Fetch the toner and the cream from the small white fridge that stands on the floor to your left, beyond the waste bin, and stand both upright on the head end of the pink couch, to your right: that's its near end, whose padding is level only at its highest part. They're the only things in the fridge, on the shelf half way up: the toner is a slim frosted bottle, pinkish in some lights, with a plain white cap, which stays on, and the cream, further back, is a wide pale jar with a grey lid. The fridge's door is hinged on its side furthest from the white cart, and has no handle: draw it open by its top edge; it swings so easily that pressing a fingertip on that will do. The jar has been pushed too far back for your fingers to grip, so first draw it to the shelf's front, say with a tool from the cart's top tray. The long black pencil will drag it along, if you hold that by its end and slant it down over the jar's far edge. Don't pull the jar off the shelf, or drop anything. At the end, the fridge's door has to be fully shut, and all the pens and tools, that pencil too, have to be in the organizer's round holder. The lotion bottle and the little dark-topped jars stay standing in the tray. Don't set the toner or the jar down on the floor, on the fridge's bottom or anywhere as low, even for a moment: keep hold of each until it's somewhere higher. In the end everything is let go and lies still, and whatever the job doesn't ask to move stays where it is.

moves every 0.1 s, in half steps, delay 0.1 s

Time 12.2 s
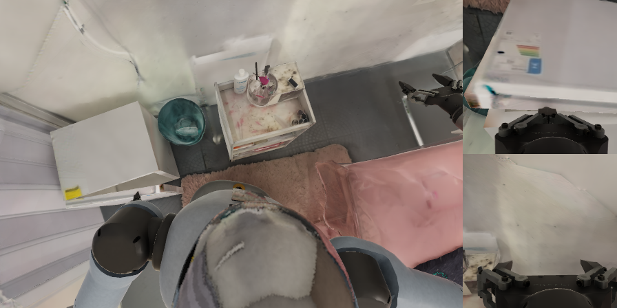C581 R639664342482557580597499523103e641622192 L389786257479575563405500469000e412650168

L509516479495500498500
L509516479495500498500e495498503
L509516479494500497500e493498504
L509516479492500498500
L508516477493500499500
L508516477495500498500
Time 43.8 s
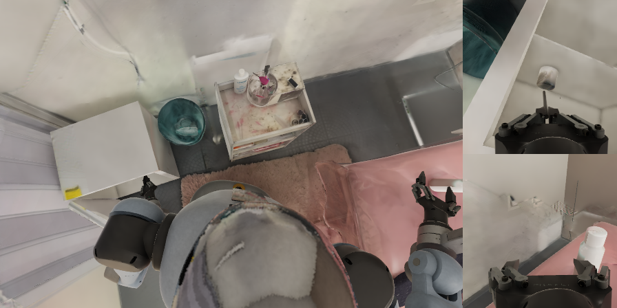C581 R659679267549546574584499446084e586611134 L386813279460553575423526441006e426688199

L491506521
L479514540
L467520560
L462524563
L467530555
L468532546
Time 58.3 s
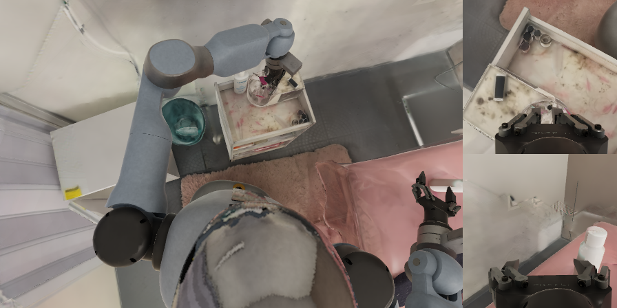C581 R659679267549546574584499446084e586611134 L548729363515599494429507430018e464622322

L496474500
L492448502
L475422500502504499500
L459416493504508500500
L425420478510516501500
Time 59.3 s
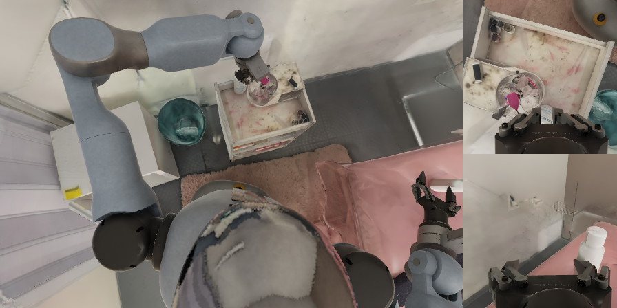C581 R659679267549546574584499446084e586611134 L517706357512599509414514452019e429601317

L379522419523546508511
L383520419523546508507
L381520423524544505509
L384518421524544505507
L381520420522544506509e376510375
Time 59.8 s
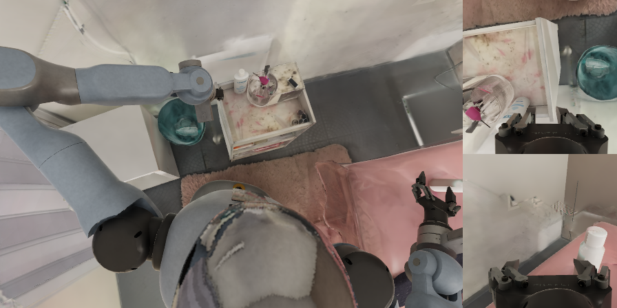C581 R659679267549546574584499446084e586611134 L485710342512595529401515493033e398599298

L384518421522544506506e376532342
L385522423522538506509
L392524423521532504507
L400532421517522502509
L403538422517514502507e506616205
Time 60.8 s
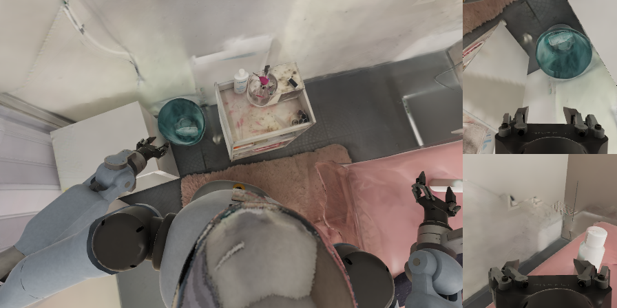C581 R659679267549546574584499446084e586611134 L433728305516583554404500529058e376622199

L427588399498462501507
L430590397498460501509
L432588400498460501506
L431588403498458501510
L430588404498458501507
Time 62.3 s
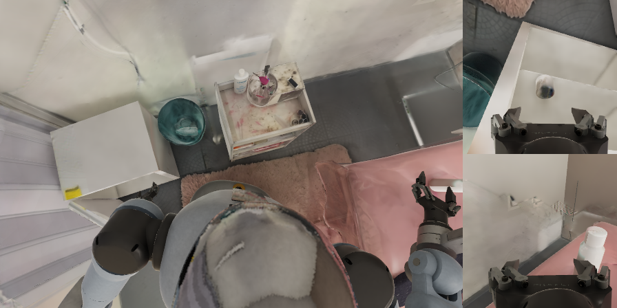C581 R659679267549546574584499446084e586611134 L393806264467581549419503441081e410666182

L457612542501488502500
L456606543498490501500
L464582534498492501500
L472562523498494501500
L483536503
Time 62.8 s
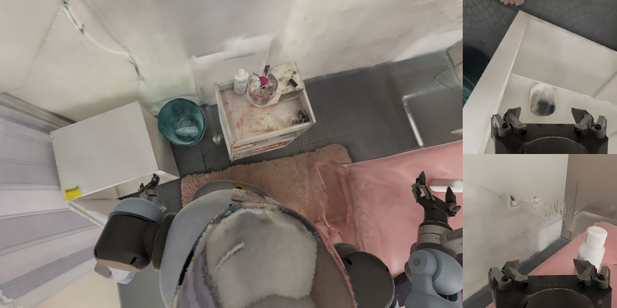C581 R659679267549546574584499446084e586611134 L385830275464581547424504435081e419687202

L490514499
L497502495
hold
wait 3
L493514513500498500500
L485526527501496502500
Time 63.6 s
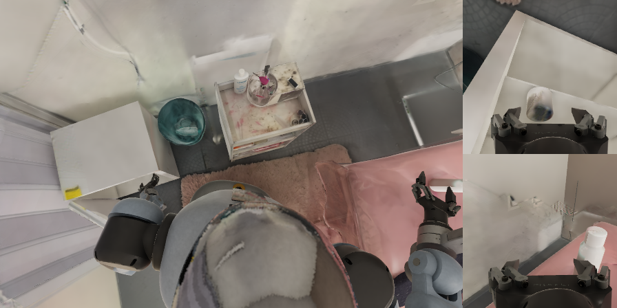C581 R659679267549546574584499446084e586611134 L383834276463581546425503434081e421690208

L480536541501494502500
L476542539
L475534533
L473526525498496501500
L478520517498496501495
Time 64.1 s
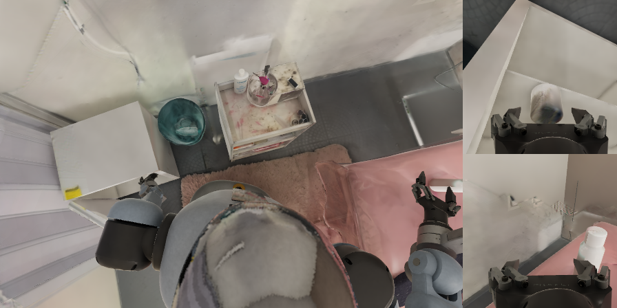C581 R659679267549546574584499446084e586611134 L379842286461580546427503432081e426696225

L481514520498498501495
L488508507498500501460
L492504498498500501460
L499502494498500501460
L502502499500500500460
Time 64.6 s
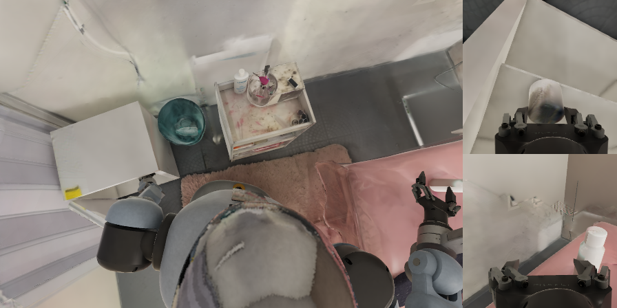C581 R659679267549546574584499446084e586611134 L376844289460580545428503431057e429698237

L502502499500500500460
L501502497500500500460
hold
Le496498493
Le496498493
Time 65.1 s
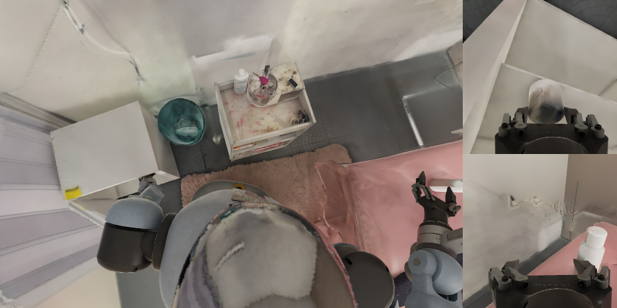C581 R659679267549546574584499446084e586611134 L376844289460580545428503431057e429698238

hold
hold
hold
L507494489
L515486478
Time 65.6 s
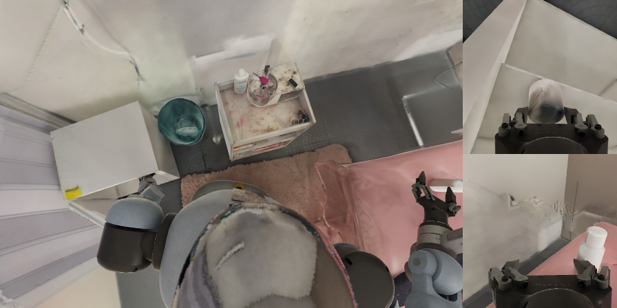C581 R659679267549546574584499446084e586611134 L376844289460580545428502431057e428697235

L526464460
L532444459
L543424455503506498490
L550414454503508498490
Re495512498 L549396456504516500490
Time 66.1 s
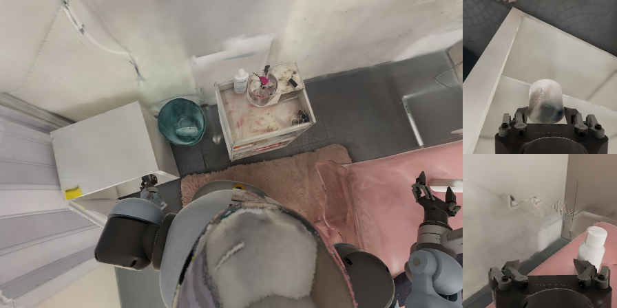C581 R659679267549546574584499446084e586611134 L383833275460581543427501432057e419688208

Re494512497 L551386460505524502490
R474504515500490500500 L547376462505530502490e422390420
R447512528500478500500 L553372463505534502490e419382438
R412518547500460500500 L556370477503536501490
R392524557498450501500 L563374485502536499490
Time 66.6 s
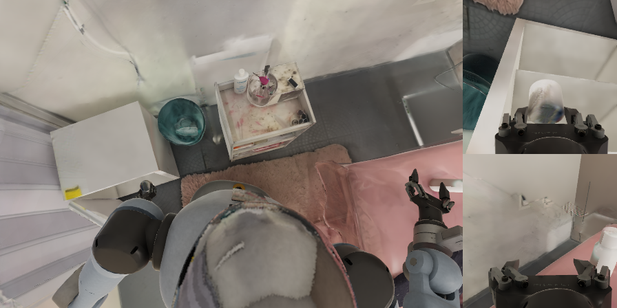C581 R651680271540546579590498456084e587612135 L392804263469579554413499451057e403664186

R382528560498448501500 L564374507503536498490
R380526561498446501500e554516522 L566374515503536498490
R377526563498444501500e566524532 L570374534503538498490
R382524564500446500500 L574376541501538497490
R379524566500444500500 L575380547501538497490
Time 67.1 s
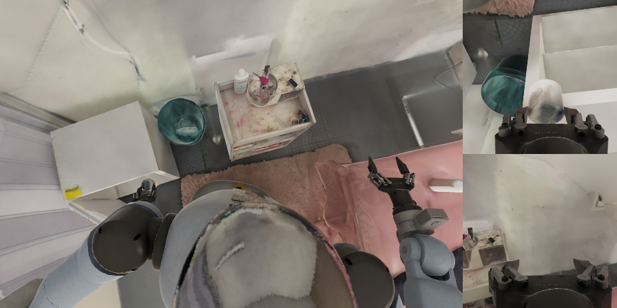C581 R620686287498547588600499503084e601612142 L406774266488578562401498483057e386636187

R380526563497444499500 L580382549500538496490
R381524565499444498500 L585394553500538496490
R380524563500444500500 L591404559500538496490
R380526563500446500500 L597418567501536497490
R382526564499446498500 L603428573501536497490
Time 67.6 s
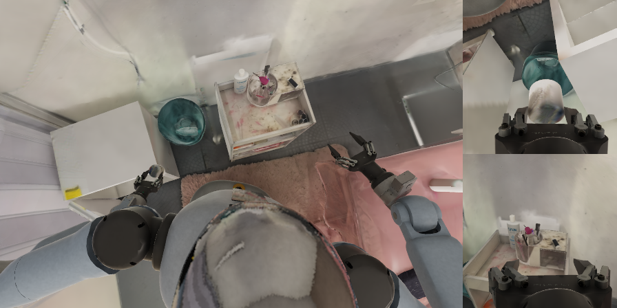C581 R588692303455547576586499551084e627615166 L425748280509578562402498517057e373616204

R381530558499448498500 L607434580500536496490
R383532553499452498500 L611440582500536496490
R383542541499460498500 L612442584501536497490
R383546536500464500500 L613442586502536496490
R378558521498470501500 L616444584502536495490
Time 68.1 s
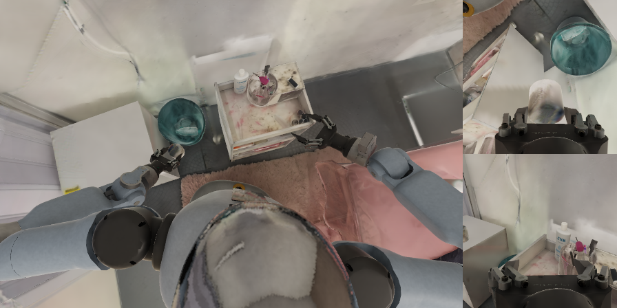C581 R556699316427546551557499582084e644612212 L449734300528579555412498548057e369615225

R381562517500476500500 L616450579500536496490
R377562510500478500500 L621458572501536497490
R376558513501480502500e447530654 L622468566502534499490
R382556514501480502500e437532641 L618480558502532499490
R390558512501480502500 L615486552502530499490e577476656
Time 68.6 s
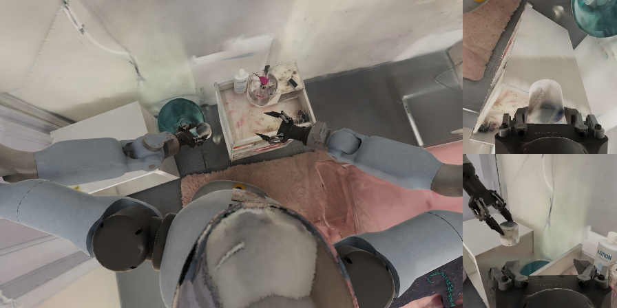C581 R523713319417544535539500592084e637616253 L479724319545578544431500572057e373611266

R418544514503486501500 L588494538500522500490e561490603
R441532513502490499500 L565498525498514501490
R474516510e470500540 L530502508497506499490
R492504507e483490523 L512500500
R506502506 L501504493
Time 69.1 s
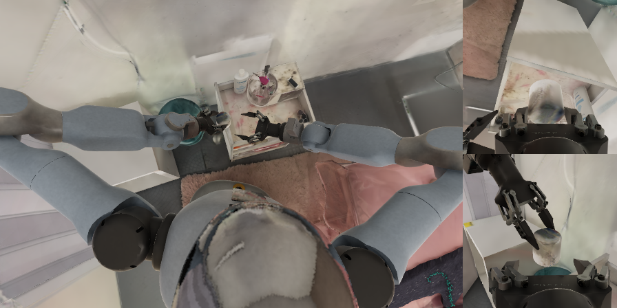C581 R506721320413542526529500596084e626623272 L496721327551577537442499582057e386608289

R503500505 L502504492
R503500505 L502504492
R503500505 L502502495
L502502495
L502502496
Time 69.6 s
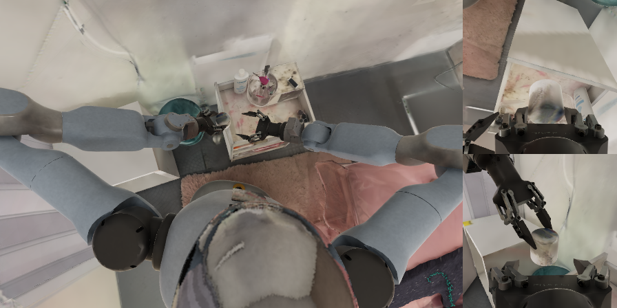C581 R507721321414543527529499596084e625622273 L496722326551578537442499581057e385608289

hold
hold
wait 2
R481508504
R461516508
R441522510
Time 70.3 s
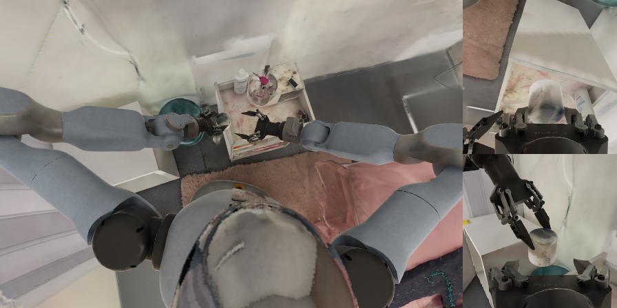C581 R505722322414543527529499596084e623622274 L496722326551578537442500581057e386608289

R435526516e442518556
R443524514e443510553
R458520510
R482512508500500500460
R492504502500500500460
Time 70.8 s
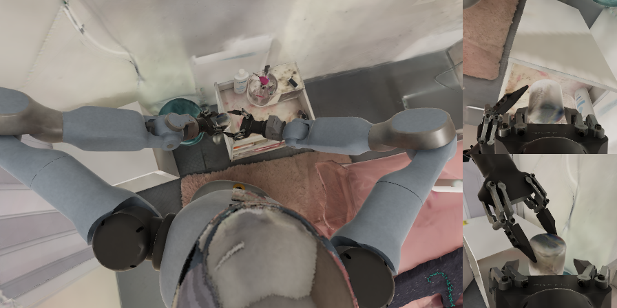C581 R492728325414543527529499596080e613626284 L496722326551578537442500581057e386608289

R498498501500500500460
R497498499500500500460
R497498499501500502460
R497498499501500502460
hold
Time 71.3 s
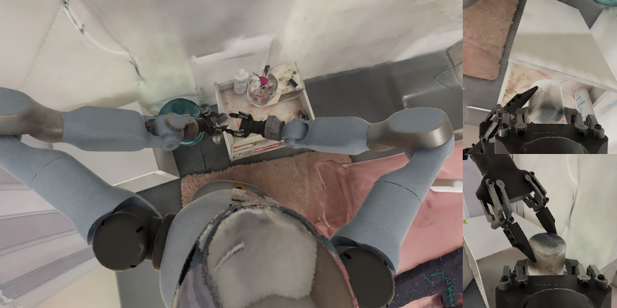C581 R492728325414543527529499596057e612627285 L496722326551578537442500581057e386608289

hold
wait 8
L500498500500500500514
L500498500500500500511
L500498500500500500509
R503506498
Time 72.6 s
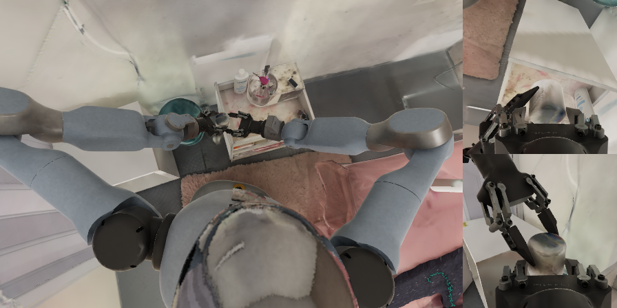C581 R491727325413542527529499596057e612627285 L496722326551577537442500581066e386608289

R503504498
R503504498
R503502501
L485482490
L470460480
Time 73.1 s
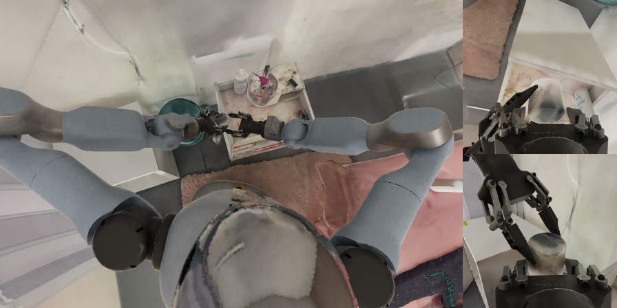C581 R491728325414543527529499596057e612627284 L496721326551578537442500581067e384608286

R528502496 L446464466498490501494
R554500490e521476488 L426478455497482502494
R585488484499512498490e547462464 L403502442495470503484
R598472479500522500490 L392514439495462503487
R611458469498532501490 L386522433493460504480
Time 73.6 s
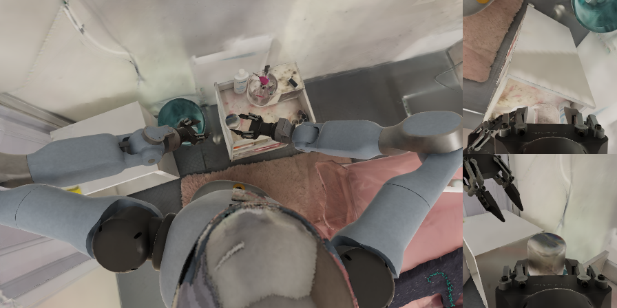C581 R504726323416543532535498594057e619622278 L476717316542580542429500571056e371613254

R615448463497540502490 L387520435493460504486
R615440460499542503490 L385524432491460505480
R613440459499542503490 L385526427491460505486
R614442461499542503490 L392530419493462504484
R614440461499544503490e552482307 L400534412493464504490e551438391
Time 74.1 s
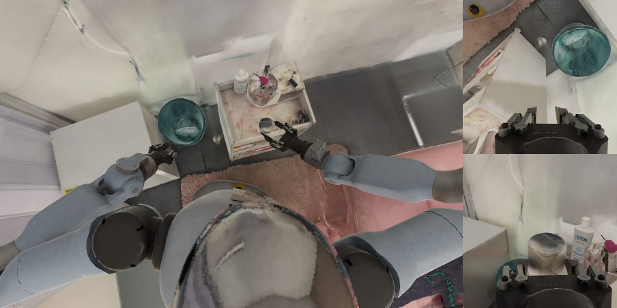C581 R536714316433543560566498575057e638613246 L447723299523584549409500542028e374619203

R616446457499546503490e533498279 L409540400492466502492e554436408
R615448456499548503490 L412544393492468502500
R613454452499550503490 L420550382491468500495
R612454450502550503490 L424550382491470500500
R616458448504552502490 L426550377491470500495e573468426
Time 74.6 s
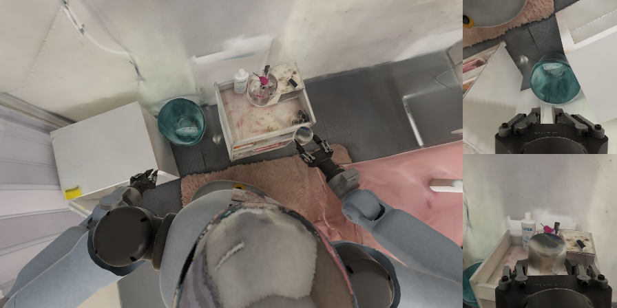C581 R567703305463544582591499542057e639614189 L426733275508586550401502513018e388605180

R620464444503554501490 L424550378491470500500e577478429
R619470438500554500490 L424550378491468500500
R619468438500554500490 L422548379492470502500
R620468439501552502490 L425550375491470500500
R620468439501552502490 L422550374491470500500e556502461
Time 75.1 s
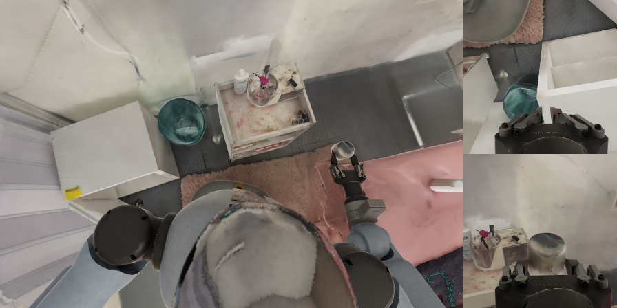C581 R598695290505543590600499495057e614612150 L408744247496589546401503486014e404600166

R621470438500552500490e399494435 L422548374492470502495e556510461
R619468438500552500490e401508443 L422548379494468501495
R620476439502550499490 L425548379493470499495
R616486441502546499490 L423548376491470500500
R619506438501542497490 L423546376492470502500
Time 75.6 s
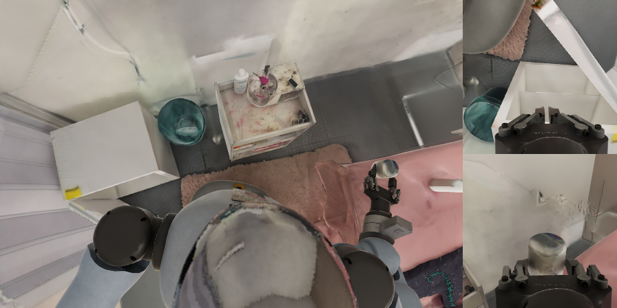C581 R629690274544544578587500451057e593611137 L390756218486591538408502460007e414603159

R621518434501540497490 L424546378494470501500
R615528435500536500490 L433552389494474501495e493538499
R610532438500532500490 L438558399492476502495e482544505
R578532456499522498490e493542499 L461572435494486501500
R550530471499514498490e497538502 L477582463497492499500
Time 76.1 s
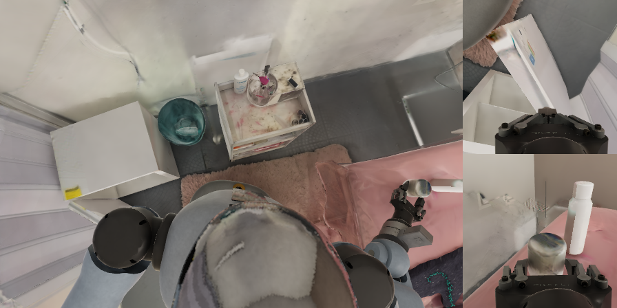C581 R656696259566544561568499427057e589619136 L375769192478593530420500440000e415613158

R520528486500508500490 L492592491
R508526493 L495596496
R501520502 L498582501e483576523
R503514501 L497564499e482558524
R502508499 L494534494
